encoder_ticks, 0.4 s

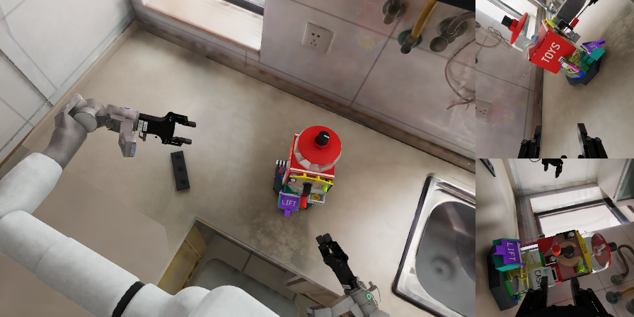R joints 20 73 -71 -109 -41 -14 -47, 345 -108 137, 54 82 18, 6 -25 97, 30. L joints -122 90 136 -81 -44 -60 -52, 412 349 235, 38 -87 -30, -62 0 -78, 47. Camera 99 26 1024, 36 19 -91, 47 -88 0
2270,2876,1240,809,1577,1886,1514,30,655,3076,3598,1129,1551,1361,1452,47

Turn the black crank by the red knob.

done
